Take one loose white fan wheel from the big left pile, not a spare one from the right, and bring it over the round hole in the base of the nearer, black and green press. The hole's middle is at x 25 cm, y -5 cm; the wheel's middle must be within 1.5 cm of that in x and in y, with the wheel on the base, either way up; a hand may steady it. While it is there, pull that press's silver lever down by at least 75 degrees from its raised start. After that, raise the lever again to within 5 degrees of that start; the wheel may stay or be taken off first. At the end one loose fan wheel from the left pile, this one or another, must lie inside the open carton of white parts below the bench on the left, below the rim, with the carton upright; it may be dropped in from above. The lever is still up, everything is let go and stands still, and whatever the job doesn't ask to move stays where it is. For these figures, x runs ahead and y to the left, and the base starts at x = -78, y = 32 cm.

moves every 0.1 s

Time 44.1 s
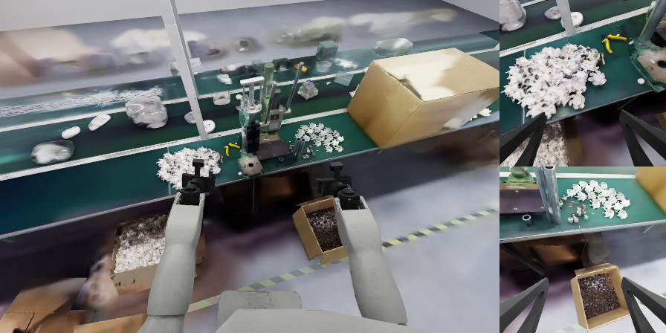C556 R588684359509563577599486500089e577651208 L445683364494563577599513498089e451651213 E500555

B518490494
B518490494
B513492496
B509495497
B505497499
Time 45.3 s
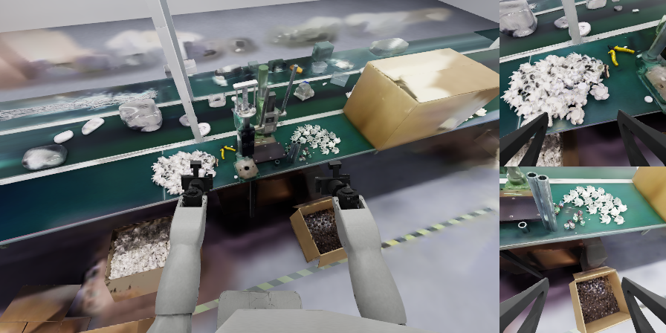C556 R584681359506561579599486503088e577653208 L440688363482556581598513513082e458653211 E500555

R474470512505496503493 L502540496507483497494
R477470512505497503493 L500536498508483498491
R477472511505497502500 L497533499508483498494e517499509
R484483507502498501500 L500519501505490499500e499500506
R486485506502498502500 L497515503505492500493
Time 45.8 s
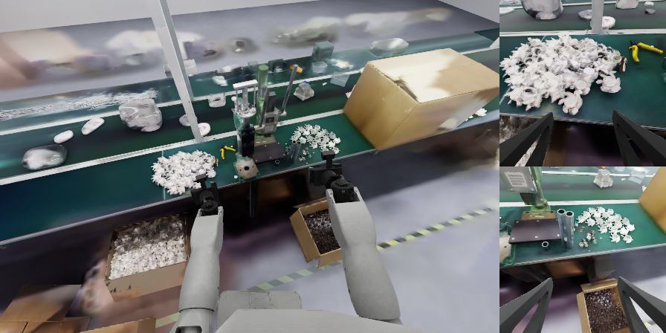C556 R573669364500556583599489507079e574653211 L440704362463547580592507539070e470652213 E500555

R486484506503498502500 L490514503506490501494
R486482506503498502500 L493520501505489499500e500499513
R491488505 L503512501503495499500e493500507
R491490504502498501493 L502509502502497500494
R492491503501498501493 L491507501503494501494
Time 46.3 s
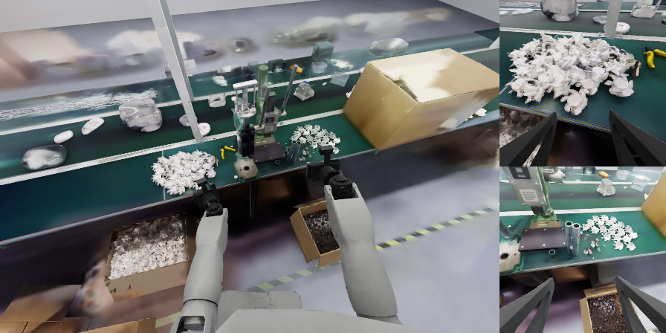C556 R569664366497553585599491509074e573653213 L437711362452541578586503551061e470652217 E500555

R492491503 L493509501503494500500
R493491504502499501500 L500508501502496499500e490500507
R494492504 L502507501502496499500e487501506
R493494502 L497505502502497501500
R493493502501499501500 L489505501502495501500
